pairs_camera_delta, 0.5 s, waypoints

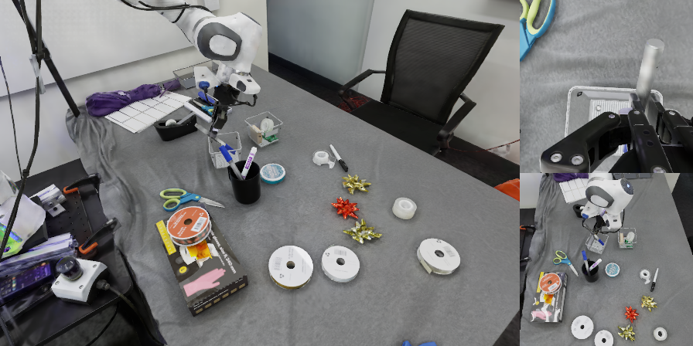R -149 -130 923, -37 80 48, -20 -57 80, 12. Camera 618, -5 -74 -67

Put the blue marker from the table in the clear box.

position x=-2 y=-1 z=-2 rotation rx=-0.4 ry=-0.1 rz=+0.5 grip=-12
